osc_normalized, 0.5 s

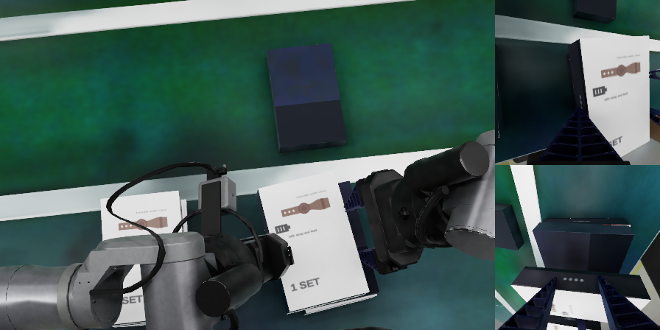R 293 -148 141, 9 29 -95, -98 -12 -13, 58. L 277 -26 141, 29 -37 -88, 2 -92 39, 0. Camera 139 16 1079, 27 -3 -96, -11 -99 0

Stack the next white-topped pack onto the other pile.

[-0.006, 0.421, 0.256, 0.001, 0.001, -0.064, -0.10, 0.024, 0.425, 0.255, 0.010, 0.004, -0.068, 1.00]
